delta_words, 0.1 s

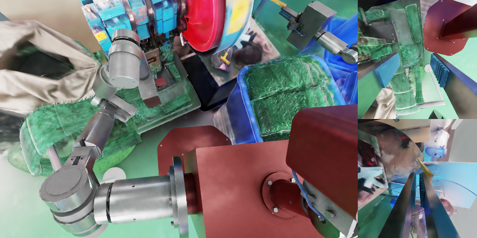R 458 529 594, -48 22 85, -11 -97 19, 6. L -65 582 236, 8 100 3, 31 0 -95, 52. Camera 804, 5 97 25, 100 -5 0

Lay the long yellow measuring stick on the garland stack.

R right 2 up 3 near 2 tipaway 1 close 5 L right 0 open 1
